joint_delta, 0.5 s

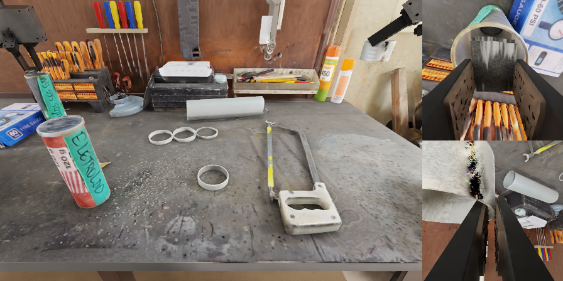R joints 66 72 -121 -71 63 -69 -72, 654 -431 293, 56 43 -70, -62 79 -1, 4. L joints -51 38 72 -41 28 -88 -2, 746 566 207, 23 6 -97, -24 97 0, 29. Torso joints 0. Base. Head 0 32. Camera 76 -2 342, 85 0 -53, 0 -100 0

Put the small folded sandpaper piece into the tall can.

R500500500500500500500496 L525504493505481503502493 B500500500 E500500
